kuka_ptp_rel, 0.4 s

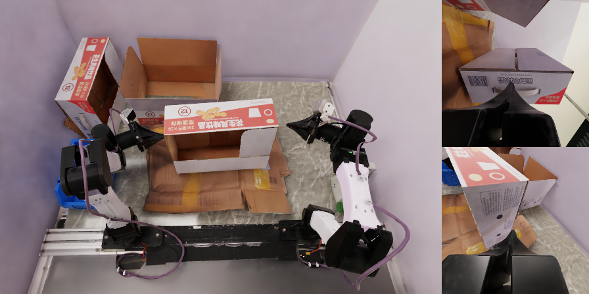R joints -16 55 41 -2 -73 -26, 277 -226 274, 54 84 -8, 83 -51 21, 0. L joints 13 100 30 69 80 -92, 307 206 179, 41 -91 1, 3 2 100, 0. Camera -191 45 943, 50 -6 -86, -5 -100 4

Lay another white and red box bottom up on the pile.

R: PTP_REL {A1 0.52, A2 7.28, A3 -8.63, A4 23.22, A5 -1.39, A6 15.26}
L: PTP_REL {A1 0.00, A2 0.00, A3 0.00, A4 0.00, A5 0.00, A6 0.12}
